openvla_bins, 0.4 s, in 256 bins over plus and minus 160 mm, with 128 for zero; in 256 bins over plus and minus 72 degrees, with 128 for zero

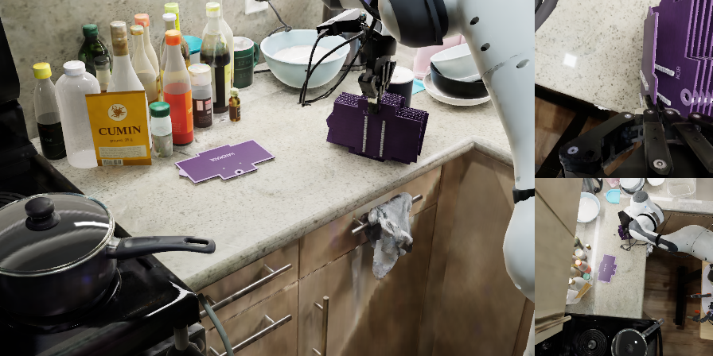R 212 -141 1430, -2 88 48, 51 -40 76, 3. Camera 764, 0 -84 -54

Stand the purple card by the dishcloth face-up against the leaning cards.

128 128 127 128 129 128 0
